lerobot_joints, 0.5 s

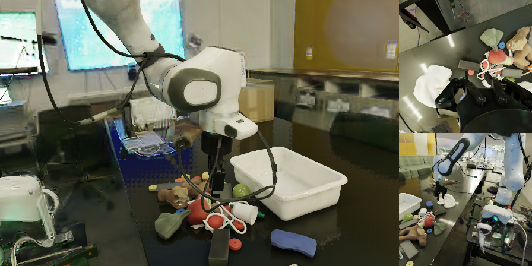R joints 7 17 3 -129 7 143 25, 517 109 187, -7 8 -99, 35 93 6, 53. Camera 268 -431 528, 36 89 -30, 92 -39 -7
{"j1.pos": 7.2, "j2.pos": 17.0, "j3.pos": 2.9, "j4.pos": -128.9, "j5.pos": 7.4, "j6.pos": 142.7, "j7.pos": 24.6, "grip.pos": 60}

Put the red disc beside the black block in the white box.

{"j1.pos": 9.2, "j2.pos": 30.7, "j3.pos": 0.1, "j4.pos": -118.5, "j5.pos": 6.1, "j6.pos": 145.8, "j7.pos": 33.6, "grip.pos": 60}
